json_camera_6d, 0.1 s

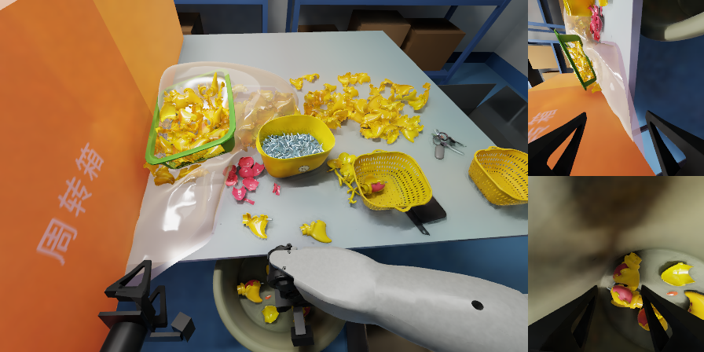R 101 327 550, 31 70 64, -95 25 18, 66. L -228 211 430, -2 -54 84, 0 84 54, 89. Camera 520, 1 -57 -82
{"right": {"position": [0.101, 0.327, 0.550], "rotation": [0.031, 0.669, -0.743, -0.952, 0.247, 0.182], "gripper": 0.066}, "left": {"position": [-0.228, 0.211, 0.430], "rotation": [1.000, -0.009, 0.014, -0.001, 0.842, 0.540], "gripper": 0.089}}

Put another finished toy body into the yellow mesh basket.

{"right": {"position": [0.101, 0.330, 0.550], "rotation": [0.034, 0.666, -0.745, -0.954, 0.243, 0.173], "gripper": 0.067}, "left": {"position": [-0.229, 0.213, 0.432], "rotation": [1.000, -0.008, 0.014, -0.001, 0.842, 0.540], "gripper": 0.089}}
